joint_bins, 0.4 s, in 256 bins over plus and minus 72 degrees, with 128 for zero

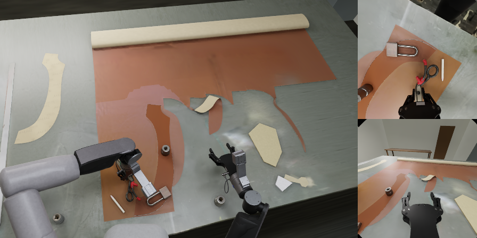R joints -5 10 34 -126 -2 45 51, 464 -323 150, 93 26 -26, 27 -96 2, 70. L joints -111 23 119 -96 -21 10 -70, 398 55 46, 3 3 -100, -58 82 1, 23. Camera -4 -6 1191, 51 -13 -85, -7 -99 10

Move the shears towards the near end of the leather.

128 128 128 128 128 128 128 255 116 153 142 124 139 92 129 0
